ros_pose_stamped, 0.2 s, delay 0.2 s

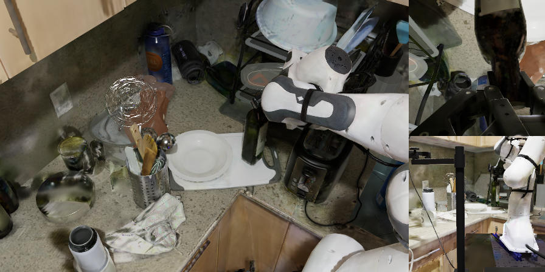R 561 63 449, 49 35 -80, -56 83 2, 28. Camera -274 239 1206, 68 -1 -73, -2 -100 0
pose: {position: {x: 0.5607, y: 0.0628, z: 0.4485}, orientation: {x: -0.276, y: 0.908, z: 0.100, w: 0.300}}
gripper: {position: 0.0278}

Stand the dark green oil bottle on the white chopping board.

pose: {position: {x: 0.5818, y: 0.0637, z: 0.4302}, orientation: {x: -0.271, y: 0.906, z: 0.093, w: 0.312}}
gripper: {position: 0.0000}
